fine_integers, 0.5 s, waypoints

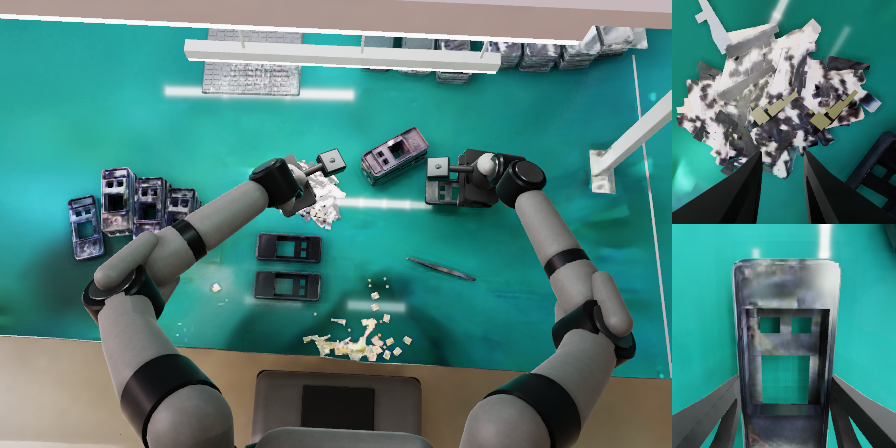R 526 -214 38, 1 21 -98, 100 0 1, 54. L 487 111 61, 17 -15 -97, -86 -50 -7, 26. Camera 76 19 1169, 31 1 -95, 7 -100 1
52608,-21407,3807,-21109,-21216,-2286,5372,48699,11137,6069,26545,-15505,3504,2620

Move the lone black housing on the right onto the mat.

48914,-16423,5943,-21021,-21276,-2072,4679,51927,9499,5662,27672,-12142,4760,2692
